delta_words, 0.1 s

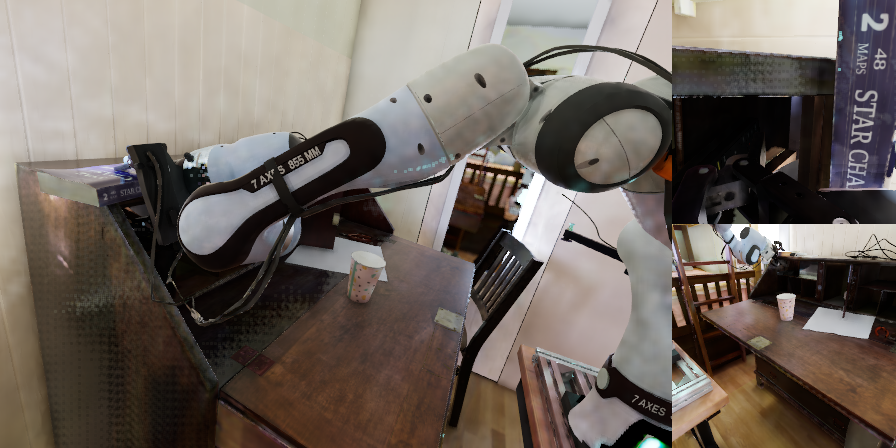R -337 199 553, -88 38 28, -36 -92 12, 88. Camera 434, 5 33 94, 99 -16 0

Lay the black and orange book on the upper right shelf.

R right 27 down 27 near 20 tipnear 1 tipright 3
